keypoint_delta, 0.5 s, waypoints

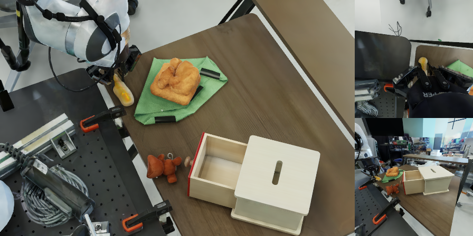R -140 1250 894, 0 100 0, 85 0 53, 22. Camera 1265, 0 85 53, 100 -1 0

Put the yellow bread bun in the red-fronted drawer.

R508429489515500515477500493
